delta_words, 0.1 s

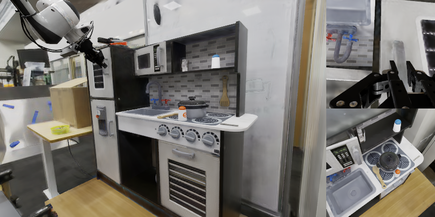R -320 -114 891, 43 69 58, -80 0 60, 19. Camera 146, 0 15 99, 100 3 0

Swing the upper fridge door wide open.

R left 52 near 37 tipnear 1 cw 3 close 19
